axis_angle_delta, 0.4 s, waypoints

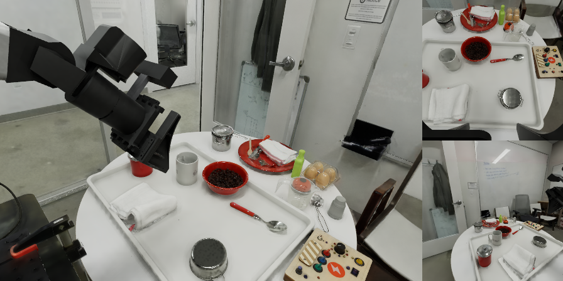R 369 -19 313, 69 -2 -73, 0 -100 3, 73. Camera 158 -375 590, 63 60 -49, 70 -71 4

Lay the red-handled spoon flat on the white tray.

position: -1.2 0.0 -0.1; rotation: 0.39 0.52 -0.76 4.5; gripper: 7.4
